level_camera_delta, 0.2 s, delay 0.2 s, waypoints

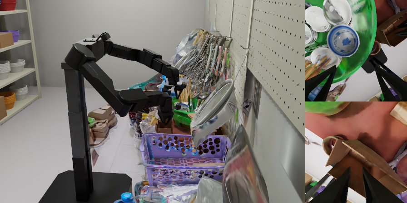R 74 747 1674, 0 98 21, 44 19 -88, 29. L 132 664 1882, 0 98 -19, -69 -14 -71, 98. Camera 853, 0 34 94, 100 0 0

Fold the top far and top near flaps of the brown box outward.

R504501484496454490501 L529499485499499501502
